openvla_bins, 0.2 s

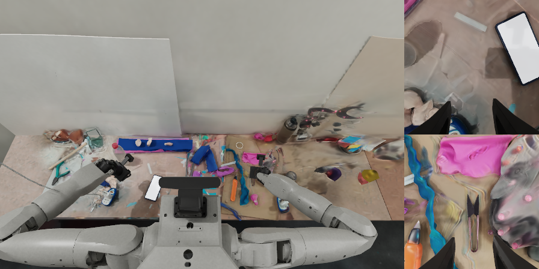R 319 219 1407, 5 6 100, 99 11 -6, 38. L -424 217 1351, 22 28 93, 74 57 -35, 42. Camera 1436, 1 -52 -85

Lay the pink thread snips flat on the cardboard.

done
